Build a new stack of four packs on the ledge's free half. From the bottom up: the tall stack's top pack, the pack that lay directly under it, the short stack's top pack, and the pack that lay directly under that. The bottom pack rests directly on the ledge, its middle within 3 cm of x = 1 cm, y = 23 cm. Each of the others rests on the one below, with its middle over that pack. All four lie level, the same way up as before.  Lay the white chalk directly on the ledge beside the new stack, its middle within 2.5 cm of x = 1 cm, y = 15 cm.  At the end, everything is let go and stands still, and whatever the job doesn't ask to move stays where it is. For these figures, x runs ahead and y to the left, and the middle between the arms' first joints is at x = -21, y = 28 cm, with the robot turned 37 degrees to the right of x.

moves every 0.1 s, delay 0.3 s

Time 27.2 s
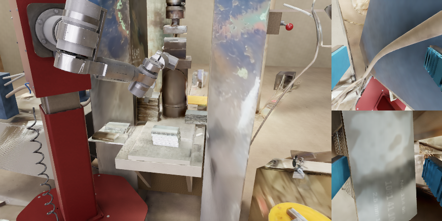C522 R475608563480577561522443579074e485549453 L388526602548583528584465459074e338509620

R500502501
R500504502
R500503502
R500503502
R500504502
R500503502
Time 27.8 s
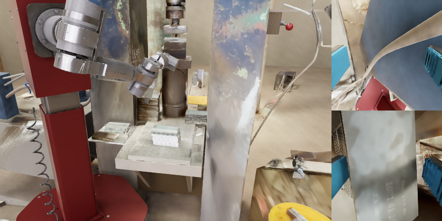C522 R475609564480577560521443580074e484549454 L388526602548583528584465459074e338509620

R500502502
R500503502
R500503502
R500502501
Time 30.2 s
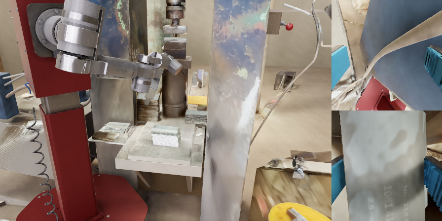C522 R475612562473578556519447583069e482545457 L388526602548583528584465459074e338509620

R505473472496501500490
R494468460492501501490
R492466456492501500490
R491466456492502500490
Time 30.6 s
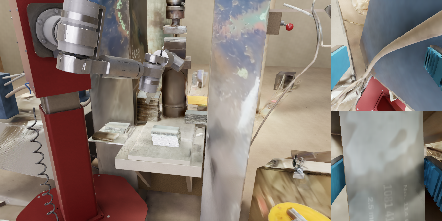C522 R476608557473580554520450584069e489544452 L388526602548583528584465459074e338509620

R491467456491501500490
R490467456491501500490
R494481476495501500490
R498495495
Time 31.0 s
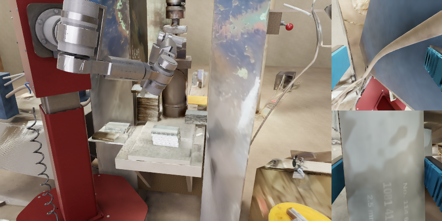C522 R472593538473586544523461589069e498545444 L388526602548583528584465459074e338509620

hold
hold
hold
R496503501e499501500
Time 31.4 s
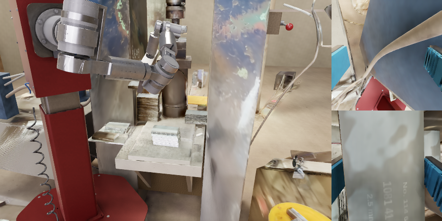C522 R470587530474588539524467591069e499545443 L388526602548583528584465459074e338509620

R487513502498500501490e496502503
R475527502496500501490e491504506
R464539502495500500490e487506508
R455548500494500500490e484508510
R450554496493500501490e481509511
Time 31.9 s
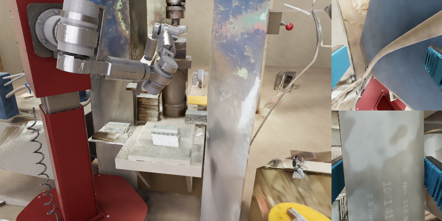C522 R467591531473589537524469592069e497546444 L388526602548583528584465459074e338509620

R448558490493501501490e480510510
R448557486493501501490e479509510
R451554483494500501490e479509510
R457549481495501500490e480508508
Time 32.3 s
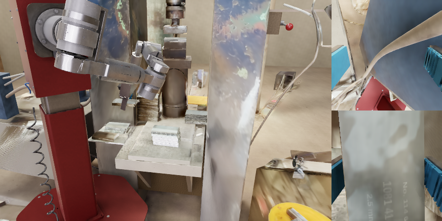C522 R448612530473592529526478594069e490549449 L388526602548583528584465459074e338509620

R465541481496501500490e482507507
R474530485497500500490e486505505
R485517491e491503503
R494506497e496501502
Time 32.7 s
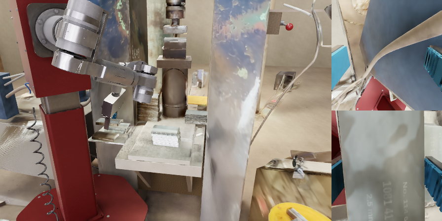C522 R428634523473594522528486595069e482553452 L388526602548583528584465459074e338509620

hold
hold
hold
hold
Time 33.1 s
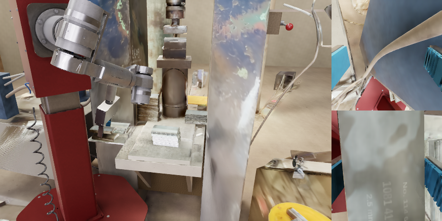C522 R423640520473594520527487595069e479554453 L388526602548583528584465459074e338509620

R500501500
R500503500
R500504500
R500504500e494511495
R500503500e493513495
R499503500
R500504500
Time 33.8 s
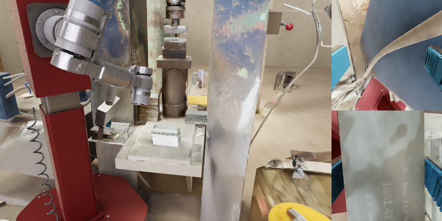C522 R423641520473594520528487595069e479555453 L388526602548583528584465459074e338509620

R500503500
R500503500
R500504500e494508497
R500504500e494509496
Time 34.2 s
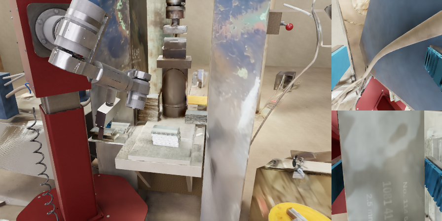C522 R423643520473594520528488595069e477558451 L388526602548583528584465459074e338509620

R500504499
R500502499
R500502500
R500503500
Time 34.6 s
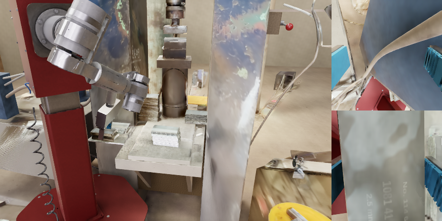C522 R423644520473594520528488595069e476560450 L388526602548583528584465459074e338509620

R500504500
R500504500
R500503500
R500503500
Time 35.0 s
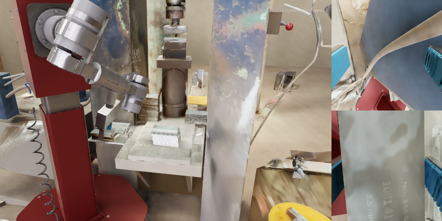C522 R423645520473594520528487595069e475561450 L388526602548583528584465459074e338509620

R500503499
R500504499
R500500500
R500500500
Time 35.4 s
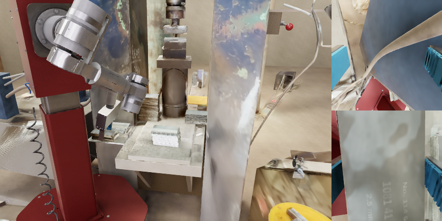C522 R423645520473594521528487595069e475561450 L388526602548583528584465459074e338509620

R501502499
hold
R500500500500500500514
R500500500500500500506
hold
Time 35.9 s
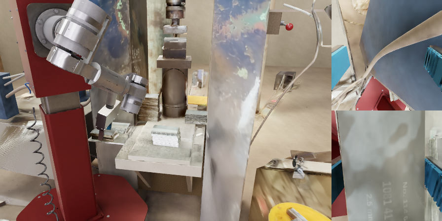C522 R423645521472594521527487595069e475561450 L388526602548583528584465459074e338509620

hold
hold
hold
hold
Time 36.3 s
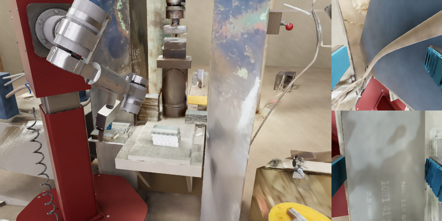C522 R423645521472594521528487595076e475561450 L388526602548583528584465459074e338509620

R500487499
R499474497
R513463495499499500500
R527457491498499501500
R533454491499500502500e529489488
R532454491499499502500e525492488
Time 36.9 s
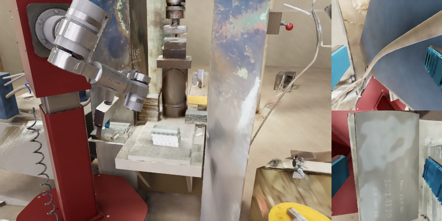C522 R422638519471594520527488595075e478559450 L388526602548583528584465459074e338509620

R519475495
R506493499
hold
hold
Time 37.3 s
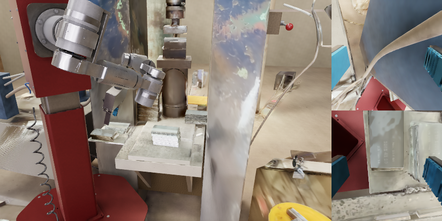C522 R435621516469593518527490596075e489554447 L388526602548583528584465459074e338509620

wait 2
R505501500e501500499
R521502499498500499500e506499496
R541503496497501499500e511499491
R557503492497501499500e517499485
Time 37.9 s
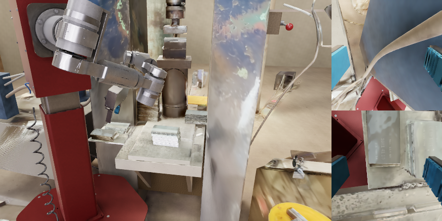C522 R436619516469593519527490596075e490553446 L388526602548583528584465459074e338509620

R568502487496500499500e519498482
R572500482496500501500e520497480
R570498477496500503500e520497478
R566496473497500504500e519496478
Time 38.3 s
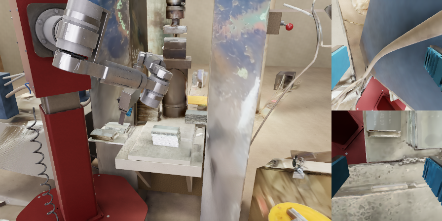C522 R454621513471595514525494597075e495553441 L388526602548583528584465459074e338509620

R557494472499500504500e518496478
R547493475500500504500e515497480
R534494480500501504500e510497485
R519496488e506498491
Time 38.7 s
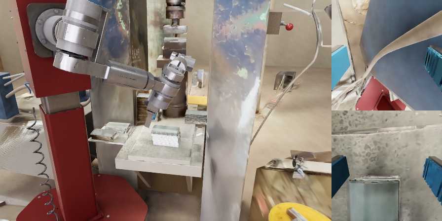C522 R483620502467594509524499597075e503552433 L388526602548583528584465459074e338509620

R507499495e502500496
hold
hold
hold
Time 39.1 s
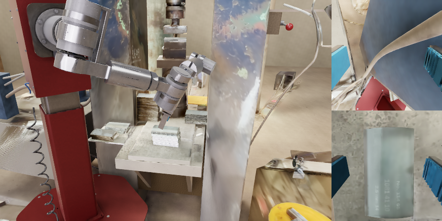C522 R495618495463592509525500597075e507551427 L388526602548583528584465459074e338509620

hold
R502505501501499500500
R503511501
R502514501
R501512501
R501509501
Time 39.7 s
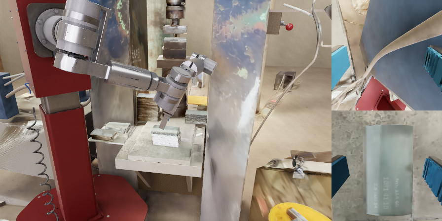C522 R496619495463592510524499597075e507551427 L388526602548583528584465459074e338509620

R500507501e493506505
R500507500e493507505
R499508500
R500505500499500501460
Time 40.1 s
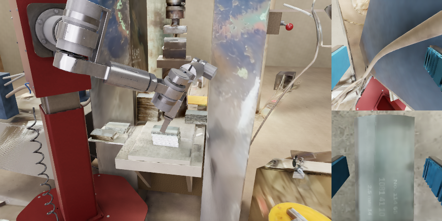C522 R497624496463592510524499597075e506552428 L388526602548583528584465459074e338509620

R500501500499500500460
R499500500500500500460
R500500500500500500460
R500500500500500500460
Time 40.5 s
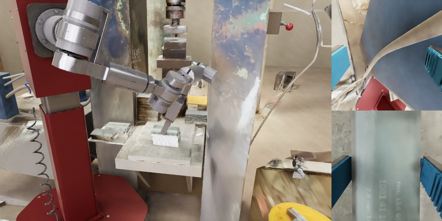C522 R497626496462592509524500597065e504554429 L388526602548583528584465459074e338509620

R500490500
R500480500
R481472507
R463468513
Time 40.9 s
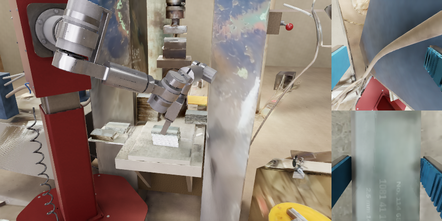C522 R497626495463592509524501597065e504554429 L388526602548583528584465459074e338509620

R474480509
R494495502e497504501
Re498505499
hold
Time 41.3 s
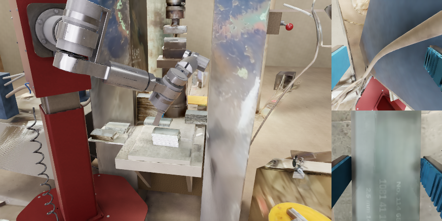C522 R488616498463592509524501597065e504553430 L388526602548583528584465459074e338509620

hold
hold
hold
hold
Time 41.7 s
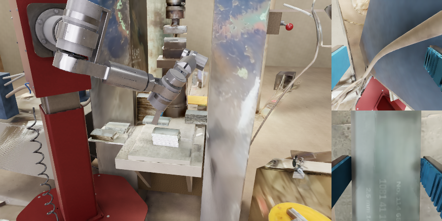C522 R488615498463592509525501597065e504553430 L388526602548583528584465459074e338509620

R496501503e499501501
R483507512e495501507
R466513522500500499490e489501515
R449518528500500498490e482501522
R436522530e477501526
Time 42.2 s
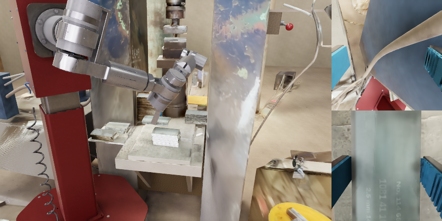C522 R486616499463592508524501597065e503553432 L388526602548583528584465459074e338509620

R428524529501499499490e473500529
R424524525e470499528
R423522519501499499490e469499527
R429520513502500499490e470499523
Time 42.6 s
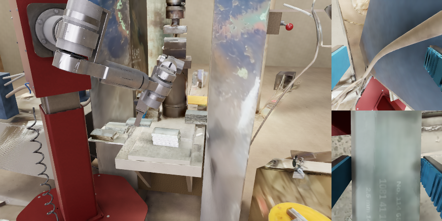C522 R464624511465593509525500597065e495553441 L388526602548583528584465459074e338509620

R439517507e474499518
R454513503e479498513
R472507502e487499508
R490502501e496500502
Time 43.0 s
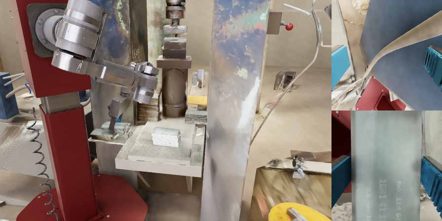C522 R433633519466594511525497597065e483553452 L388526602548583528584465459074e338509620

hold
hold
hold
hold
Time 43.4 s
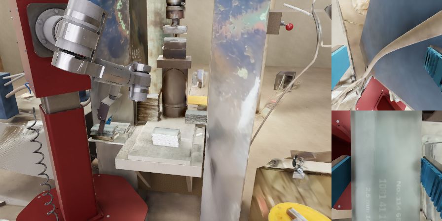C522 R423636520466593511524497597065e478552455 L388526602548583528584465459074e338509620

R500502500
R500503500
R500503500
R500503500e498509496
R500504500e497510495
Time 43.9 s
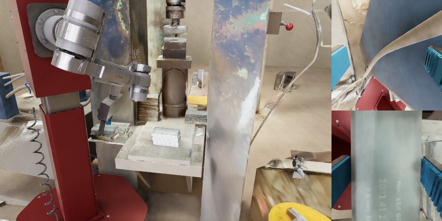C522 R424636520466593511525497597065e477553455 L388526602548583528584465459074e338509620

R499504500
R499503500
R500502500
R500503500
